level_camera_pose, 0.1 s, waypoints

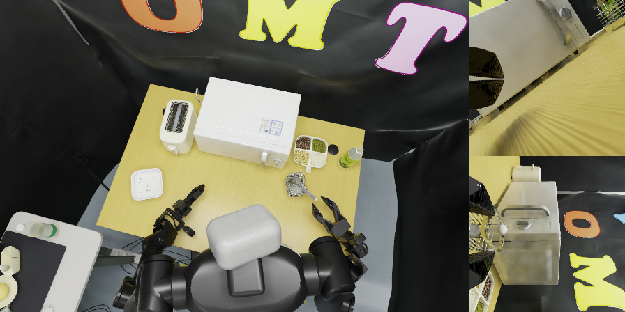R 346 1278 209, -58 -7 81, 81 -1 59, 46. L -172 1353 295, 62 19 76, -54 80 24, 0. Camera 1415, -1 95 31, 100 2 0
R587819302442493581581499559046 L457838324562519576446580524000

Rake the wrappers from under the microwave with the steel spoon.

R583819305439493579579499561026 L457838324562519576446580525000
